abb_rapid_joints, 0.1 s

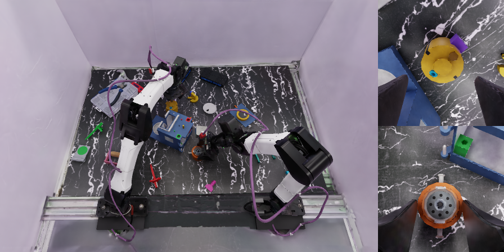R joints 37 94 37 15 -43 -31, 225 -3 50, 2 87 -50, 100 -2 0, 59. L joints -25 139 132 -72 -22 -63, 465 123 79, 30 26 -92, 64 -77 -1, 86. Camera -178 29 962, 50 1 -87, -1 -100 -1
T_ROB_R: MoveAbsJ [37.4,94.3,37.3,15.0,-42.6,-31.0], vmax, fine, tool0;
T_ROB_R: g_MoveTo 58.9;
T_ROB_L: MoveAbsJ [-25.0,139.3,131.5,-72.2,-21.7,-63.0], vmax, fine, tool0;
T_ROB_L: g_MoveTo 85.7;

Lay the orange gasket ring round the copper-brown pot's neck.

T_ROB_R: g_MoveTo 25.3;
